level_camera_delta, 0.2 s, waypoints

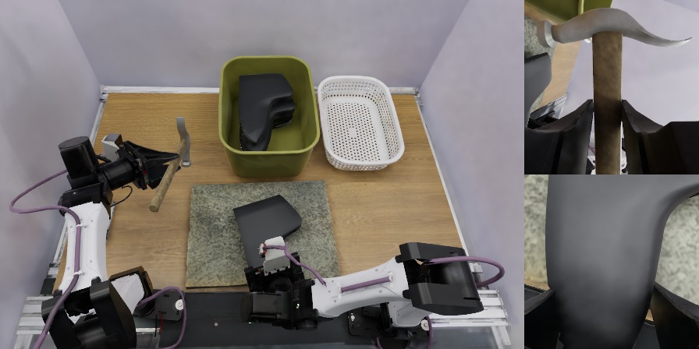R 43 895 253, -23 60 76, 95 -3 31, 80. L -191 681 453, 72 25 65, 2 -94 33, 28. Camera 940, 2 85 52, 100 -2 0

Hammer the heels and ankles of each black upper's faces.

R492496498502500504460 L500500500500500500472
